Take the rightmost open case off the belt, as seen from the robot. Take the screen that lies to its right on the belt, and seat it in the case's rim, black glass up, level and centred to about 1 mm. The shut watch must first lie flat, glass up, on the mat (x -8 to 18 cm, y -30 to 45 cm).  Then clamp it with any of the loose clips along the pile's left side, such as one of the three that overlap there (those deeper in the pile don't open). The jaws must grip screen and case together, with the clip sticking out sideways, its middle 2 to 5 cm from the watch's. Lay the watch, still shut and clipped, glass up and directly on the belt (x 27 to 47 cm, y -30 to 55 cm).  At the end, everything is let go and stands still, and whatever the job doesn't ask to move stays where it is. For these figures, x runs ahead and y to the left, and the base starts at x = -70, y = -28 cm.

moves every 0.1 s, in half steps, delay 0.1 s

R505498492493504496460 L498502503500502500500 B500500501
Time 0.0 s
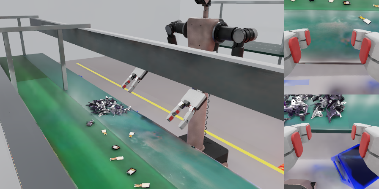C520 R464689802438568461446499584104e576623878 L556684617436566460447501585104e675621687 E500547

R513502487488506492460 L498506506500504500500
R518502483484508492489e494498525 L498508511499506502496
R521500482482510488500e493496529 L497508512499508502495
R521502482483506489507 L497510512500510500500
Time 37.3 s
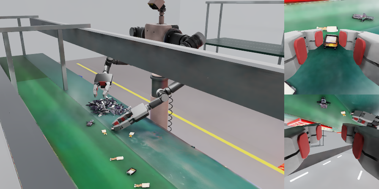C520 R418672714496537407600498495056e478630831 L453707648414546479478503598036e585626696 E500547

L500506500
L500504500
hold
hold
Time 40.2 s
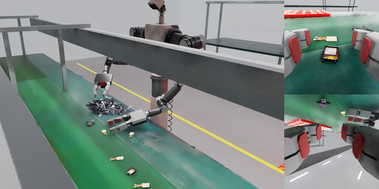C520 R418672714496537407600498495056e478630831 L445706646406522476476502597106e570629678 E500547

L490502497499502506500
L489500499497502505500
L489500499496500507500
L494504499
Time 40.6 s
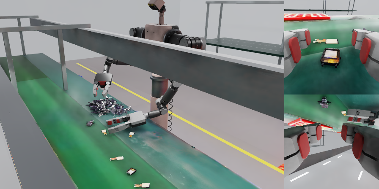C520 R417672715495537407600499495056e478632831 L443706645405517476476503597106e562630671 E500547

Re496508498 L496504500498500504500e495510484
R502496501 L494500499e497518485
R500494500 L493502505498504504500
R500494500 L496502500499500506500
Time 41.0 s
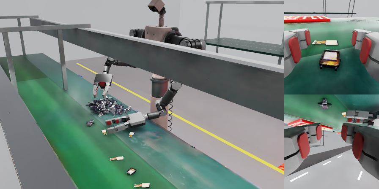C520 R417672715495537407600499495056e479635831 L442706645404515476476503597106e562634670 E500547

L496504500
L496504500498500504500
R500492500 L494500499
R500494500 L496504500500500504500
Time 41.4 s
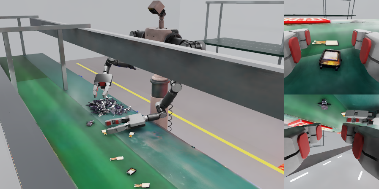C520 R417673715495537407600499495056e479639831 L441707645404512476476503597106e562638669 E500547

R500492500 L496502500e495510488
R500496500 L496504500498502504500e495516488
R500492500 Le502512488
R500494500
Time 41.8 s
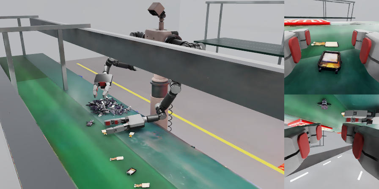C520 R417673715496537407600499495056e479641830 L440706645403508476476502597106e561640668 E500547

R500494500
R500494500
R500496500
hold
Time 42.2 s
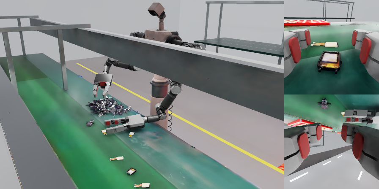C520 R417672715496537407600499495056e478642830 L440706645403508476476503597106e562641668 E500547

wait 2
L498502499
L496502498
L496502500
L496504500500498500500
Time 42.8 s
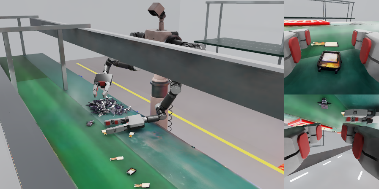C520 R417672715496537407600499495056e478642830 L440706645403509476476502597106e561641668 E500547

L494504499
L494504499
L496504500
L496506498
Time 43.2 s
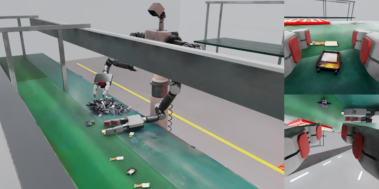C520 R417672715495537407600499495056e478642830 L439707645403509475476503597106e560641668 E500547

L495502497
L496502500
L496504500
L496504500
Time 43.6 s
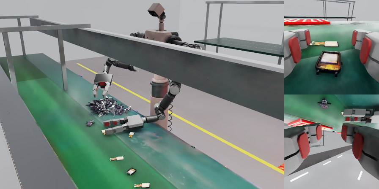C520 R417672715495537407600499495056e478643830 L438707644404509475475503597106e560642667 E500547

L496504500501498503500
L496506498
L495504497
L494502499
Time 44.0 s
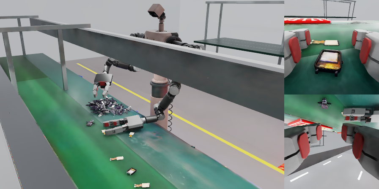C520 R417672715496537407600499495056e478644830 L437708644404509475475502597106e559642667 E500547

L496504500
L496504500
L496504498
L496504498
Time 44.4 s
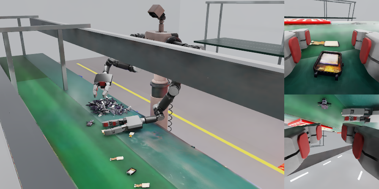C520 R417672715496537407600499495056e478645830 L436708644404509475475502597106e559643667 E500547

L494504499500498500500
L494504499
L496504500e497510496
L498504499
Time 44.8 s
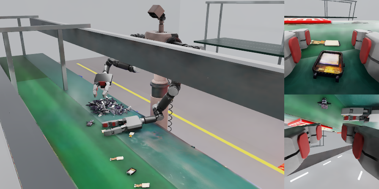C520 R417672715496537407600499495056e478645829 L435709644404509474474502596106e558644667 E500547

L500502500
L500506500
L500506500
L500506500
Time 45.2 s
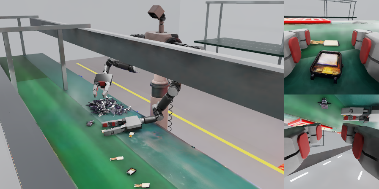C520 R417672715496537407600499495056e478646829 L435709644404509474474502597106e558644666 E500547

L502506501
L502508501
L503506499
L503504499
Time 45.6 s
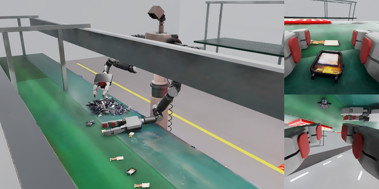C520 R417672715496537407600499495056e478647829 L435710644404508474474502596106e558645666 E500547

L502504501
L504506502
L500500500
L500500500
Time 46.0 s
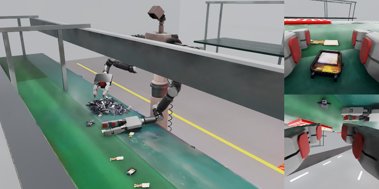C520 R417672715496537407600499495056e478647829 L435710644404508474474503596106e558645666 E500547

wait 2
L502504501
L504506500
L503504499
hold
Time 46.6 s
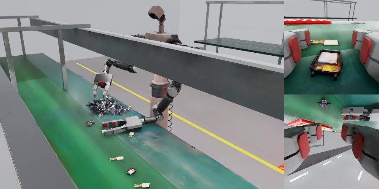C520 R417672715496537407600499495056e478647829 L436710644404508474474502597106e558645666 E500547

hold
hold
L500502500498500499500
hold
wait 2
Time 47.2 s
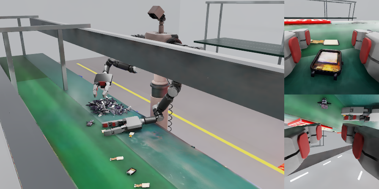C520 R417672715496537407600499495056e478647829 L436710644404508474474503597106e558645666 E500547

hold
hold
hold
L502502501
L504504500
L503504499
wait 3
L502502501500500500460
L502502501500500500460
L500502500500500500485
L500502500500500500488
hold
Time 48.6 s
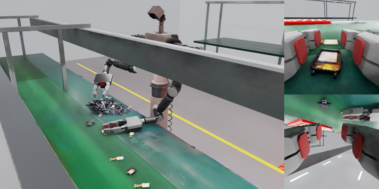C520 R417672715496537407600499495056e478647829 L436710644404508474474503597050e558645666 E500547

hold
hold
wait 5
L500502500500500500483
L502502501500500500483
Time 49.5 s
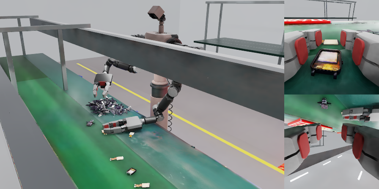C520 R417672715496537407600499495056e478647829 L436710644404508474474503597040e558645666 E500547

hold
hold
hold
hold
